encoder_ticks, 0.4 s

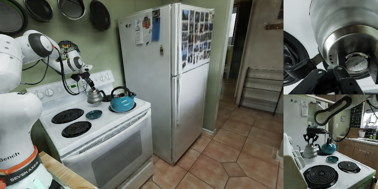R joints 47 43 -17 -78 -3 134 57, 683 405 168, 31 -8 -95, 34 94 3, 34. Camera -77 -600 545, 78 51 -37, 52 -85 -8
2577,2542,1851,1161,2014,3572,2692,34

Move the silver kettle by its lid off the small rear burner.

2656,2540,1792,1105,1994,3544,2908,0
